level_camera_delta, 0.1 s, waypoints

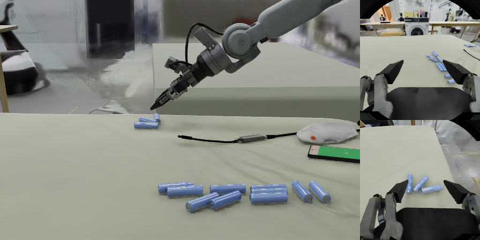R -72 309 1341, -78 62 8, 10 0 99, 90. L 257 194 665, -94 27 21, 21 -2 98, 98. Camera 364, 0 25 97, 100 0 0

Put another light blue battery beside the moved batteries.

R516501522501490500499
